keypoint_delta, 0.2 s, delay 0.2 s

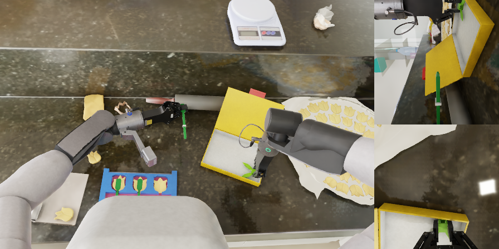R 285 826 410, 0 100 0, -19 0 -98, 14. L 61 760 584, 93 0 36, 0 100 0, 2. Camera 846, 7 82 57, 100 -9 0

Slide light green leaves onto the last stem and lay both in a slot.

R486459502497501486500501515 L500500500500496500500505500
